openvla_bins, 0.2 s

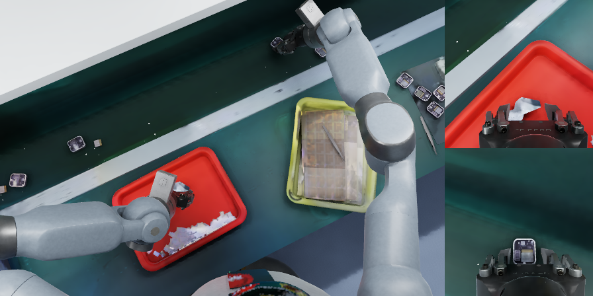R 177 -321 1319, -36 -10 93, 69 -69 20, 50. L -116 109 1173, 14 -13 98, 94 32 -9, 59. Camera 1197, 0 -28 -96

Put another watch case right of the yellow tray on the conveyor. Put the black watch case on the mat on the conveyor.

128 128 128 128 128 128 125 128 129 129 128 128 128 147
